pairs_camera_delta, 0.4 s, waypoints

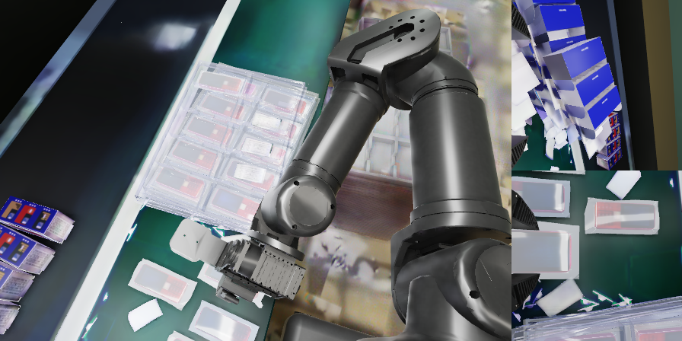R -48 200 635, -26 34 91, 39 -82 42, 47. L -203 546 166, -69 -14 71, 54 -76 37, 94. Camera 766, 0 -45 -89

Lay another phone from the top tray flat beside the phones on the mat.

R: position x=+1 y=+53 z=+63 rotation rx=-0.3 ry=+0.3 rz=-0.9 grip=-45
